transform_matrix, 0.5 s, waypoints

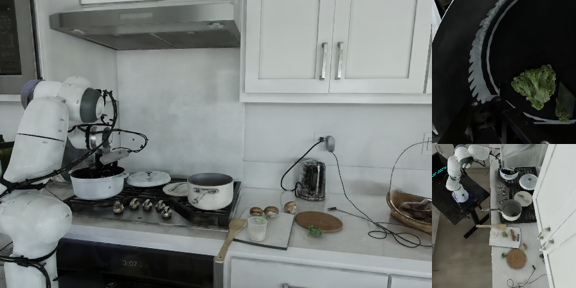R 307 599 89, 6 23 -97, -93 -35 -14, 61. Camera 37 -803 498, 55 82 -16, 83 -55 1
matrix: 0.372 -0.926 0.064 0.307 -0.909 -0.349 0.226 0.599 -0.187 -0.142 -0.972 0.089; gripper: 0.061

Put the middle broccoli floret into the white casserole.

matrix: 0.314 -0.947 0.070 0.324 -0.928 -0.290 0.232 0.528 -0.200 -0.138 -0.970 0.206
